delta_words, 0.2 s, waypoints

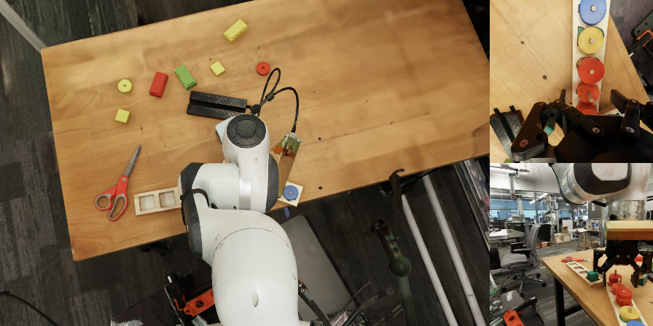R -1 1082 254, 0 100 0, -34 0 -94, 72. Camera 1118, 0 97 26, 100 0 0

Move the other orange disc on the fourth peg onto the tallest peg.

R tipaway 1 close 4
